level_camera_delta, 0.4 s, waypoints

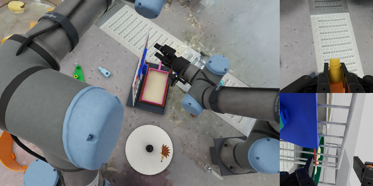R 97 661 456, -75 9 65, -14 -99 -2, 66. L 34 539 612, -19 88 43, 75 -15 65, 21. Camera 973, 3 94 34, 100 -3 0

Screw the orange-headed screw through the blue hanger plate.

R496450547547505480500 L500500500500500500480
